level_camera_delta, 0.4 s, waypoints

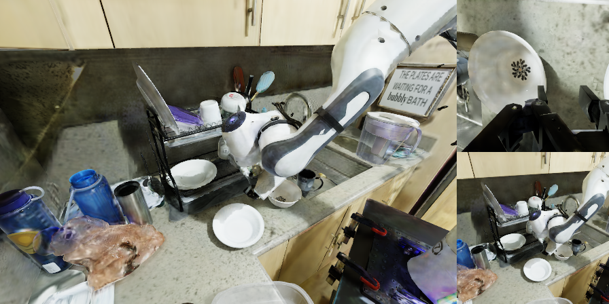R 134 461 475, 36 91 22, -76 42 -50, 38. Camera 725, -1 51 86, 100 1 0

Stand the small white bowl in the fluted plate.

R494507511504501496501
